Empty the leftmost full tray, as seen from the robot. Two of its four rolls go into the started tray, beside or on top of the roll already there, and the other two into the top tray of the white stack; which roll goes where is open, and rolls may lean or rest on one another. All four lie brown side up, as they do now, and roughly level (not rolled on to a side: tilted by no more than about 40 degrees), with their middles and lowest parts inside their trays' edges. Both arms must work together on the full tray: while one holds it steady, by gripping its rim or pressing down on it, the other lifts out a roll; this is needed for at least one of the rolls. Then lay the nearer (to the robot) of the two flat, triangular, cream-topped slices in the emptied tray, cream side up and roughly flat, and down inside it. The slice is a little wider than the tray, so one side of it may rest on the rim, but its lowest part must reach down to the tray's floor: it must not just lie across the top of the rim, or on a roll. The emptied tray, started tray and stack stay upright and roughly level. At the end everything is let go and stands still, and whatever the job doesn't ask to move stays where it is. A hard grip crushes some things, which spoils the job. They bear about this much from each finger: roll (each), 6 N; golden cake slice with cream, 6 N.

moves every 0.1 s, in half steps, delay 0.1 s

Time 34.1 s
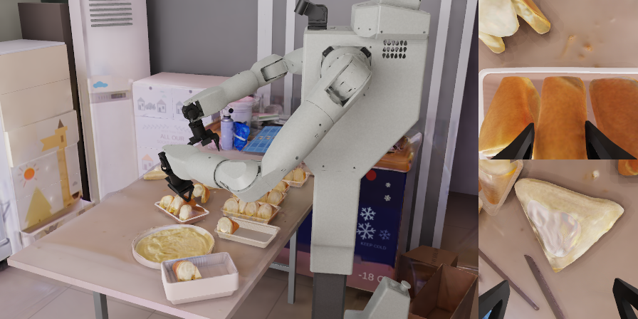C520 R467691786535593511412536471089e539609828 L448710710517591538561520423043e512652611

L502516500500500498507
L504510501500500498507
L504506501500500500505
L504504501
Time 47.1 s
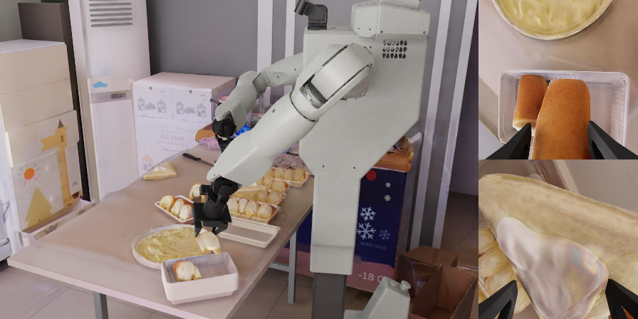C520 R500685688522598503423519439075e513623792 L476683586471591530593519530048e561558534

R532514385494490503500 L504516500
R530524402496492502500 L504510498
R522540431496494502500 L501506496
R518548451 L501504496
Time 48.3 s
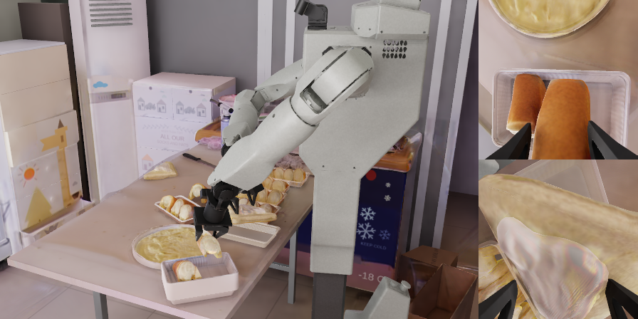C520 R506700667520598501426515434075e512636773 L477685585472591530593519530048e562560533

R501500496
R501500496
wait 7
R500528500498498498500 L515520506
R498558498496498497500 L528540513502502500500
R502570500 L528562515
R510566503e540550495 L524576513
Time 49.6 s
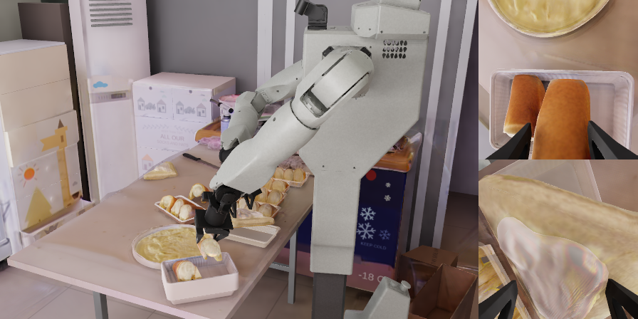C520 R504708666520598498426514434075e515640772 L479691587471591531594520529048e562565533

R508548501e536546496 L511566507
R510538497 L507552505
R508528499 L502536504
R500522500 L496524500
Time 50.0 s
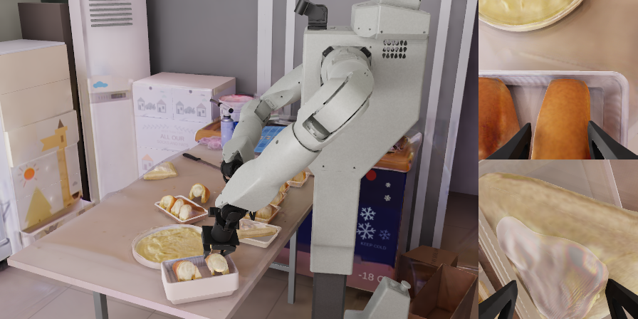C520 R506715666522598499427515433075e520646771 L481702588472591532594519529048e563575532

R498516500498500502515e514516500 L498512502500500500510
R500512502498500502515e514514502 L500504502500500500510
R506510503500500498510 L502500500500500498507
R504504503
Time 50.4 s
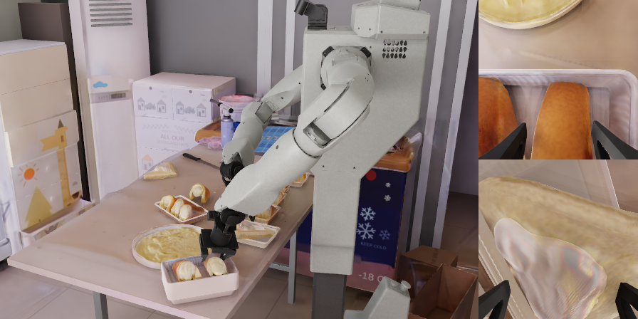C520 R505717665521598497427513433089e521648770 L481704588472590532594519529057e564578532

R499504504
R499504504
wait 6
R496474500 L500474500
R490448501 L500448500
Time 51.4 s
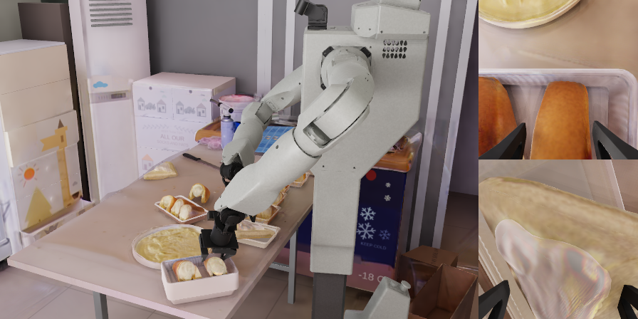C520 R505717666522598498427515433089e520647771 L481703588473591532594518529057e563575532

R482424502 L498420498
R474408499 L489404495
R478420499 L490414497
R486438500 L492432497
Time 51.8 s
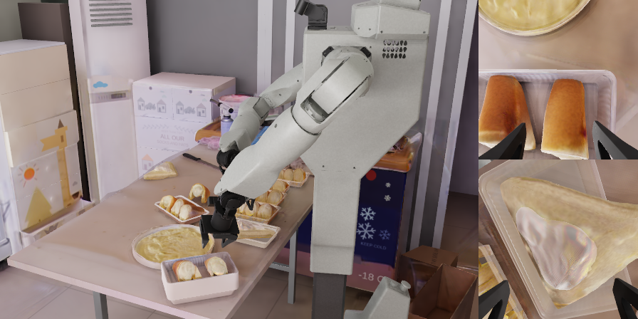C520 R501702666521598498427514433089e517642772 L481687587473591531594518529057e562562533

R492460501 L496456497
R498472500 L502472502
R500486500e484478504 L500486502
R502494500e488482503 L498492502
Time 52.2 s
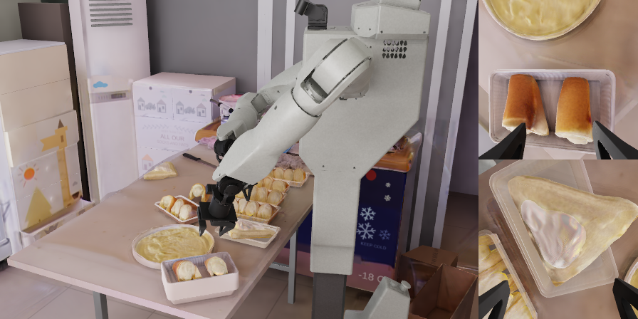C520 R501696666523597498427515433089e514638773 L480681587472591531594519529057e562554534

R494494501
R496496499
hold
hold
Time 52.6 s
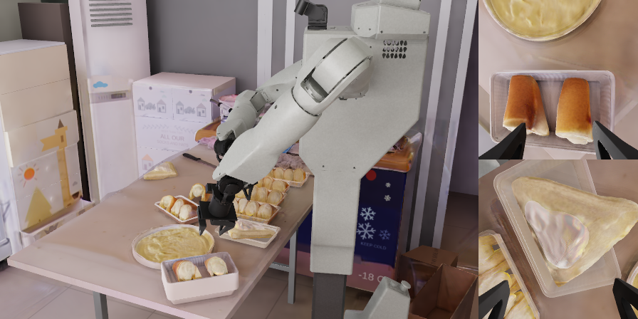C520 R501696667522598498428515433089e513637773 L480681587472591531594519529057e562553535

hold
hold
hold
hold
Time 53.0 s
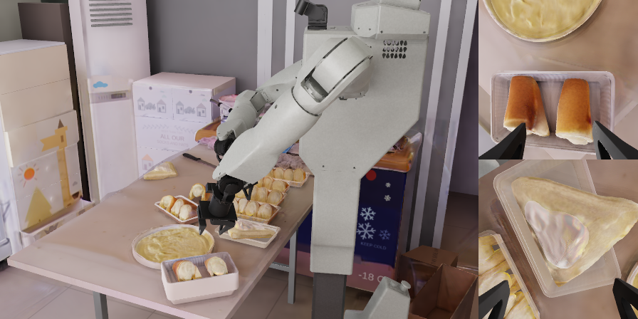C520 R501696667522598498427515433089e513637773 L480681587472591531594519529057e562553535

hold
hold
hold
hold
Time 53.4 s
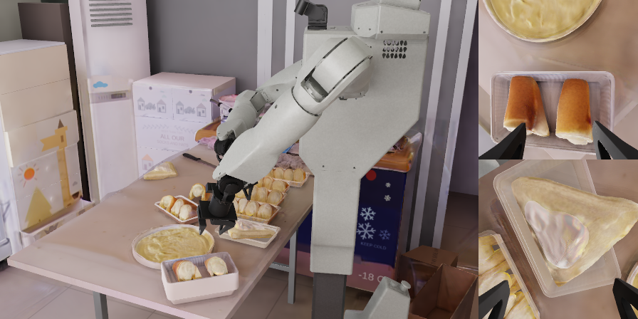C520 R501696667522598498427515433089e513637773 L480681587472591531594519529057e562553535

hold
hold
hold
hold
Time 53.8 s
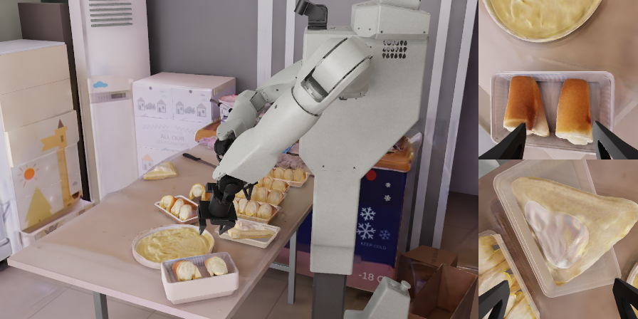C520 R501696667522598498427515433089e513637773 L480681587472591531594519529057e562553535

done
